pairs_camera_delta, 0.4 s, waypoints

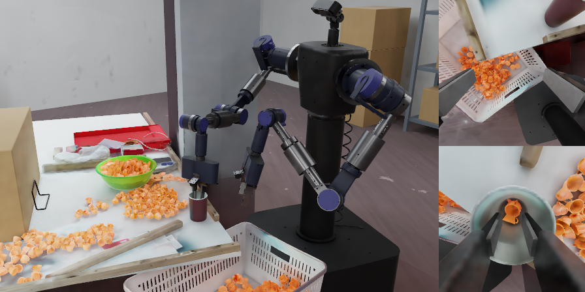R -85 217 1825, -6 97 22, -87 -16 47, 27. L 87 187 1671, -24 92 32, -8 -35 93, 90. Camera 913, 0 -94 -34

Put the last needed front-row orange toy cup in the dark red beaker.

R: position x=-4 y=-55 z=-14 rotation rx=-0.2 ry=+0.0 rz=+0.1 grip=+3 | L: position x=+0 y=+0 z=+0 rotation rx=+0.0 ry=-0.1 rz=+0.0
